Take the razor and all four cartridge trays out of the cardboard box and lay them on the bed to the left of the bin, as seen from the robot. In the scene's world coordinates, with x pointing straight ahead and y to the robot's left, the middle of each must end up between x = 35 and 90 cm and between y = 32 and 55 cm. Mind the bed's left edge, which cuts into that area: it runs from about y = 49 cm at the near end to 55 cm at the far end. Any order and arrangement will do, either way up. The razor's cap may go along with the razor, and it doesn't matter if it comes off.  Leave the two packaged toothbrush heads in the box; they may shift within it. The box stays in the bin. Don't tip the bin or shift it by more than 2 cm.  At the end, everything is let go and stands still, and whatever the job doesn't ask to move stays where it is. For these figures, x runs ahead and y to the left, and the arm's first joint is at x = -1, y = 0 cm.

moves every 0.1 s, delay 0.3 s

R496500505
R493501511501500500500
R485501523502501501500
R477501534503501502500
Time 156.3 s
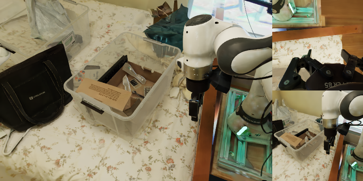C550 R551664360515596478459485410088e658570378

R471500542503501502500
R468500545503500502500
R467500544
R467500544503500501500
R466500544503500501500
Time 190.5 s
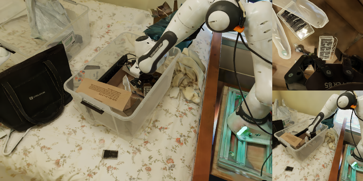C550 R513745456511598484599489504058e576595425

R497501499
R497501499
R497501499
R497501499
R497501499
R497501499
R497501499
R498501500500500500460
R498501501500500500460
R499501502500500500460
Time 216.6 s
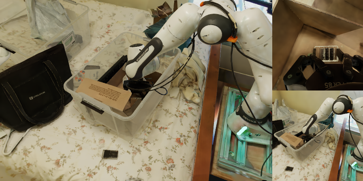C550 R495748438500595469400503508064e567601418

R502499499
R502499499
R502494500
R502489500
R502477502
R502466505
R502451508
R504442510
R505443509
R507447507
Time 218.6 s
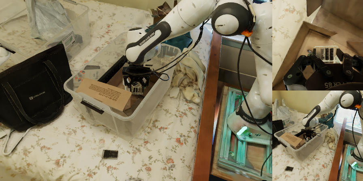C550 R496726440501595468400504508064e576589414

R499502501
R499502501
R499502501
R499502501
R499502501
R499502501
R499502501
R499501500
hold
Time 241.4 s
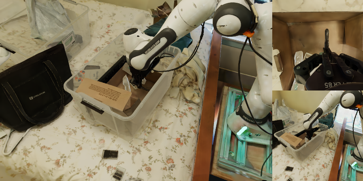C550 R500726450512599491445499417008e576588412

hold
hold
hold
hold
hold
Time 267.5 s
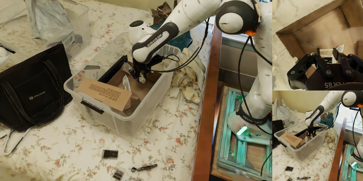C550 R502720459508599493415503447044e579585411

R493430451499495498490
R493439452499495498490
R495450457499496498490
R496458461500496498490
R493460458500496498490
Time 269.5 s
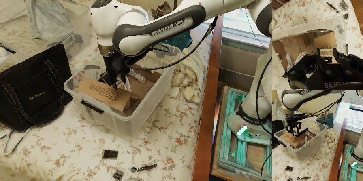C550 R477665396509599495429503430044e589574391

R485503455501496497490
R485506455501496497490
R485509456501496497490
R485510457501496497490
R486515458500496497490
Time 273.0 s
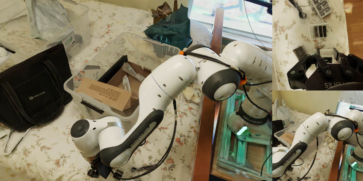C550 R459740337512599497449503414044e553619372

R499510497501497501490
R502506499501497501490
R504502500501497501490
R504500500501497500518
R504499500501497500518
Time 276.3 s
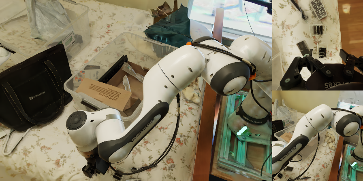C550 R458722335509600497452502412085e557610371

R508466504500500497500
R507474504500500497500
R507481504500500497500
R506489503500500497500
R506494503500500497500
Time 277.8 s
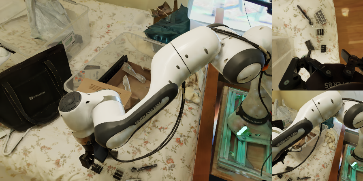C550 R460702337512599498452504412088e562600372

R498501500
R499502500
R499502500
R499502500
R499502500
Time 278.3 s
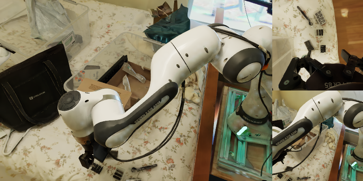C550 R460701336512599497452503412088e562600373

R499502500
R499502500
R499502500
R499502500
R498501500
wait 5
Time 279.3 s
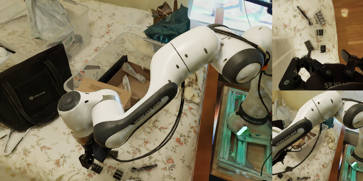C550 R460702336512599497452503412088e562600373

hold
hold
hold
hold
hold
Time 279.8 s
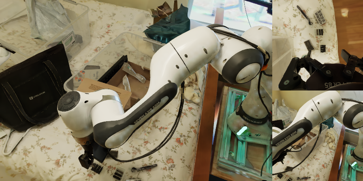C550 R460702336512599497452503412088e562601373

hold
hold
hold
hold
hold
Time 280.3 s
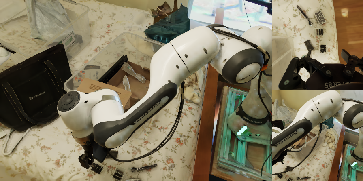C550 R460702336512599497452503412088e562601373

hold
hold
hold
hold
hold
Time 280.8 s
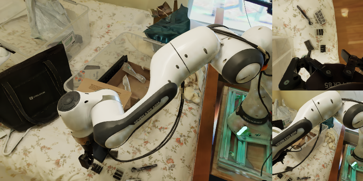C550 R460702336512599497452503412088e562601373

done
